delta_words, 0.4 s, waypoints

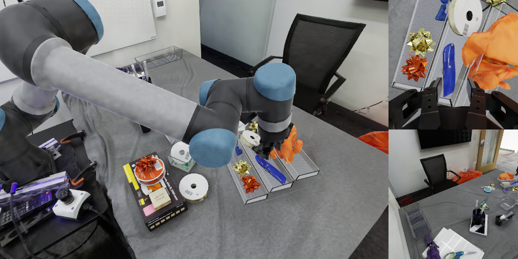R 211 475 403, 23 96 19, 80 -29 52, 39. Camera 624, -4 68 73, 100 6 0

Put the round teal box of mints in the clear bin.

R right 1 up 1 near 1 tipaway 0
